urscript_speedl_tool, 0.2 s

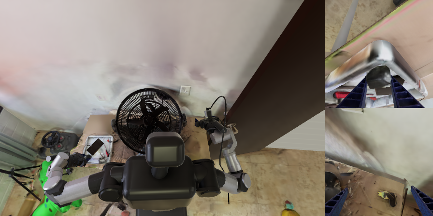R 312 1163 612, -23 57 79, 96 -1 28, 103. L -543 1362 368, 21 91 35, -79 -5 61, 39. Camera 1390, 1 86 51, 100 -2 0

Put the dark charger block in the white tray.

speedl(in_tool([0.000, 0.000, 0.000, 0.00, 0.00, 0.00]), a=5) # right
rq_move(0) # right
speedl(in_tool([0.000, 0.000, 0.000, 0.00, 0.00, -0.01]), a=5) # left
rq_move(128) # left
